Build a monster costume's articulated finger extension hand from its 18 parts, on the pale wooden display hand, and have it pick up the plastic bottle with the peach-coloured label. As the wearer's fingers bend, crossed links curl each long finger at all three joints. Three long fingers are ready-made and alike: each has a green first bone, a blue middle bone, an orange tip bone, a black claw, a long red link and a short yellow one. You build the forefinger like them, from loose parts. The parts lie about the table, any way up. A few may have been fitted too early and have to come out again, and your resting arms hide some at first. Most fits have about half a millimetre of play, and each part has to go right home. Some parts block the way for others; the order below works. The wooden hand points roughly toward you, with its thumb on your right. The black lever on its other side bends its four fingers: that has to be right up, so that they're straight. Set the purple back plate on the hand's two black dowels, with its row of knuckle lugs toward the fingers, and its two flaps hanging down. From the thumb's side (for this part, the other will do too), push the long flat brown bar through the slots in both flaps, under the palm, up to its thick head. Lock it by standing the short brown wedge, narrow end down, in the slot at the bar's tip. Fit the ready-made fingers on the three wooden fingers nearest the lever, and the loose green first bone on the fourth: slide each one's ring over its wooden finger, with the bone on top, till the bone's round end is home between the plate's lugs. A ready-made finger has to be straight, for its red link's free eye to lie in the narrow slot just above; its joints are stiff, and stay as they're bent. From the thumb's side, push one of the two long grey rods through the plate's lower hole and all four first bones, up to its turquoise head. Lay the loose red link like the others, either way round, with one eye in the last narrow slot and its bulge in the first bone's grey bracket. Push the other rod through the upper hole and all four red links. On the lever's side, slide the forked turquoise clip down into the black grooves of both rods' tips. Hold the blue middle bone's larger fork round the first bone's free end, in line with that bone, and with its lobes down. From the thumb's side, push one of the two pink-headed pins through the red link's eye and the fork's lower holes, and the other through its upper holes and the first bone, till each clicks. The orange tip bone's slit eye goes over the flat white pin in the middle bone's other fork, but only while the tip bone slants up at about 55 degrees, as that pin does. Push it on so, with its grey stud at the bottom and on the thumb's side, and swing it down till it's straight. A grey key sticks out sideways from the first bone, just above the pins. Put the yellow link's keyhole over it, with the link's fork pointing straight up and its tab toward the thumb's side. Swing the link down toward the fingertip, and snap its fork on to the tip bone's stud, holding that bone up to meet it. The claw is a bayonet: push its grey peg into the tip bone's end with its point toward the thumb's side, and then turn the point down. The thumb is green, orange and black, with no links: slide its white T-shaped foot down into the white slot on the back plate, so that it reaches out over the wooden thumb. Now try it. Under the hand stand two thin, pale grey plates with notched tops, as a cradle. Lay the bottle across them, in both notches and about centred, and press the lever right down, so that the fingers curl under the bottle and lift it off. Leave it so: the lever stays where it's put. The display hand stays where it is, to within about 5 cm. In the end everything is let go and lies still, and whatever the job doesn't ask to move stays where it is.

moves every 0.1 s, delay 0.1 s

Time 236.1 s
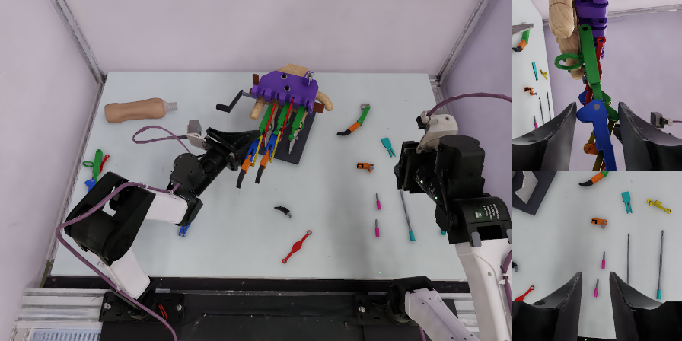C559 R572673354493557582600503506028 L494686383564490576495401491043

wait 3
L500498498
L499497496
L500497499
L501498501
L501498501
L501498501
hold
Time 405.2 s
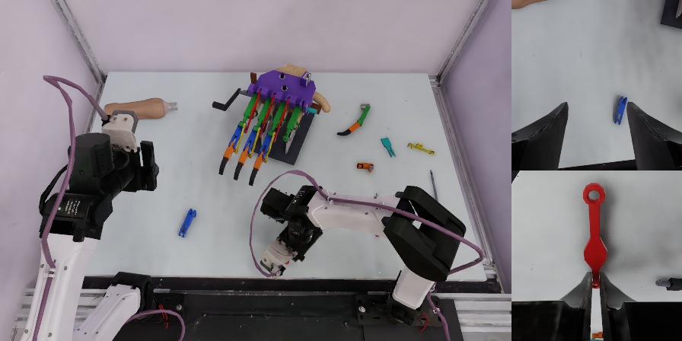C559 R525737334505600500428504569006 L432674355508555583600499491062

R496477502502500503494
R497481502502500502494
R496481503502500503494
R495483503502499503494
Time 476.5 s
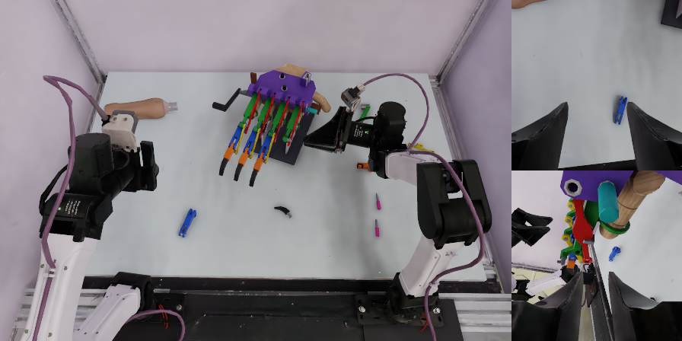C559 R523691385403505525514593534026 L432674355508555583600499491062

R500490497504499500500
R500492498503499500500
R500496499
hold
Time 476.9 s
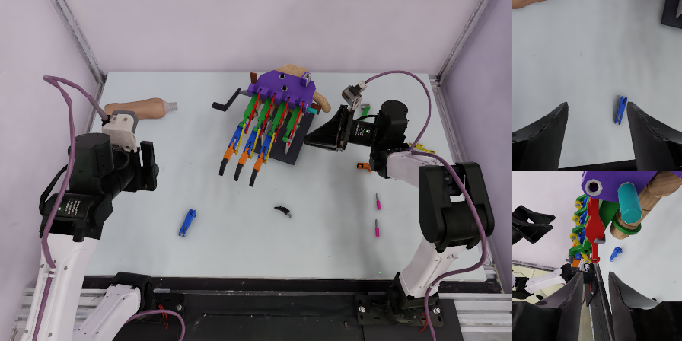C559 R523688384403504525513592537026 L432674355508555583600499491062

hold
hold
hold
hold
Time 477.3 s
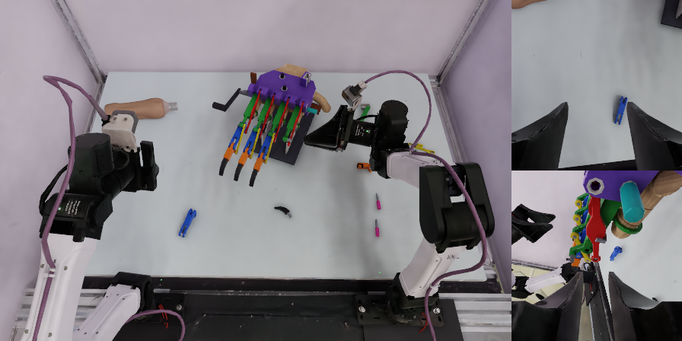C559 R523688384403504524513592537026 L432674355508555583600499491062

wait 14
R512503502501503499500 L507501513501496492500
R523504503502505498500 L514502526502493484500
R538510510505512494500 L525504545502489471494
R545514514508518491500 L534507558503486462494
R554520515511523486500 L541508564502485455493
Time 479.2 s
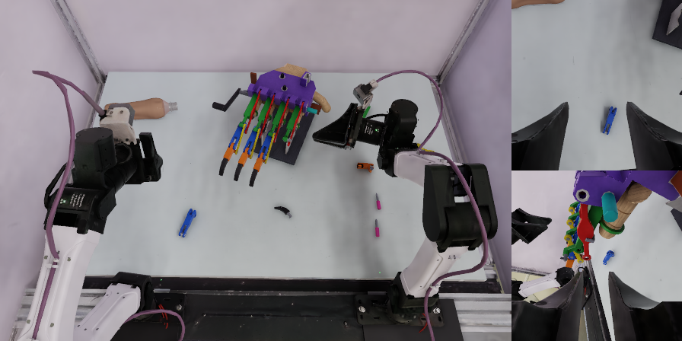C559 R531689388405506532518591538026 L434675362509553584599486499059

R561525516512528481500 L545504564504485450500
R569531514511529477500 L545498560505485447500
R573535511509529474500 L544492558506485446500
R574539502506527472500 L544494553504486445500
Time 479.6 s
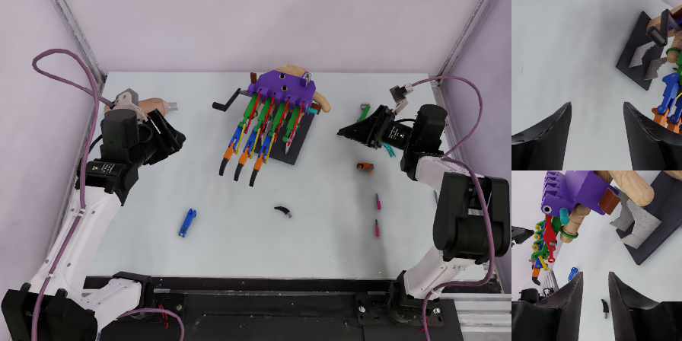C559 R551694394419514557543581540026 L445682380517552584584447516054

R573542495504526471500 L544496549503488445500
R572543486501523469500 L540496541502490447500
R571542480499521468500 L536494536501491450500
R570541472496519468500 L530490528501493456500
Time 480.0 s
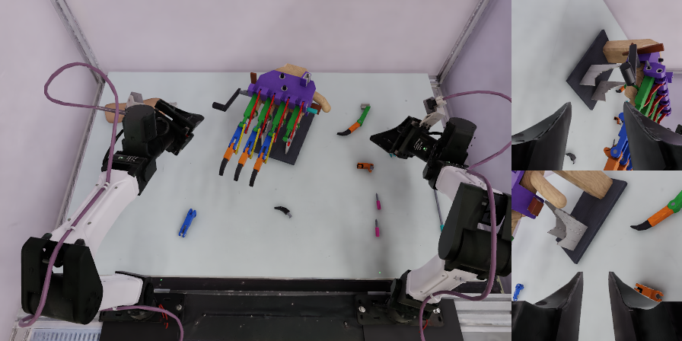C559 R575703394443529577572564528026 L456687394526544586548417528054

R568542466493517468500 L526489522502495461500
R565543457489515468500 L518488512502498473500
R562543452487513468500 L512489506503500482500
R555541446484511470500 L508489501503501490500
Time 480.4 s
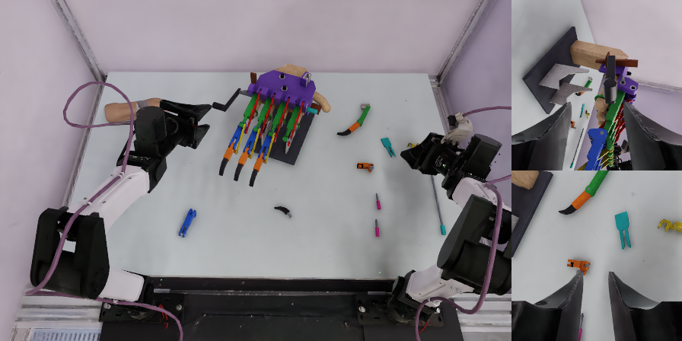C559 R597712387471546584591541510026 L462687401533536588517407532054

R550539442483509472500 L507493499503501494500
R539534445483506476500 L505498498501502497500
R531531448483504479500 L505500498
R521527455485501484500 L504500498
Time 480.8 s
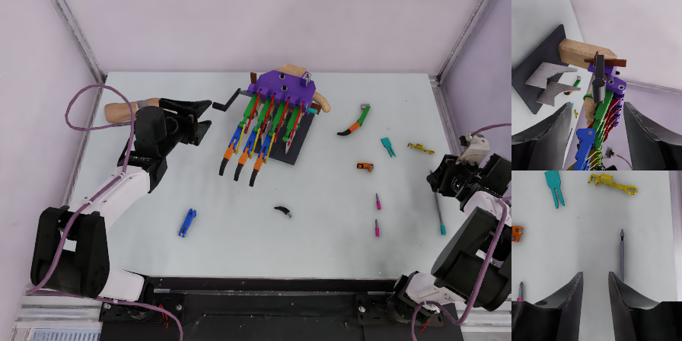C559 R613721373494561579599516495026 L463685401534532588511405530054

R515523460486500487500 L503501499
R507518471490500492500 L502502499
R500514480493499496500 L501502499
R495511487495499498500
